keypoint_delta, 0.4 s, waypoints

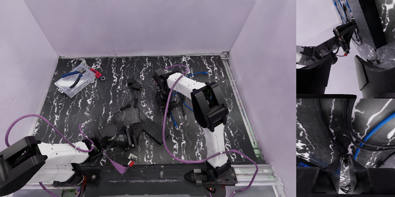R 100 828 442, 0 100 0, 96 0 27, 16. L -36 739 318, 86 36 36, -44 88 18, 48. Camera 843, 0 84 53, 100 0 0

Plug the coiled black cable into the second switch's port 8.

R503502493504499500495499498 L500501500498503501502495499
